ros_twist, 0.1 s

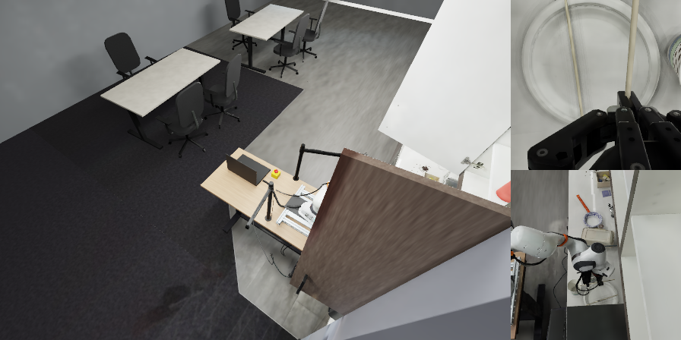R 619 -10 142, 2 -16 -99, -18 97 -16, 5. Camera 152 -1082 1880, -37 50 -78, 81 59 0

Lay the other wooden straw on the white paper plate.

twist: {linear: {x: 0.019, y: -0.086, z: -0.222}, angular: {x: 0.00, y: 0.00, z: 0.00}}
gripper: {position: 0.000}
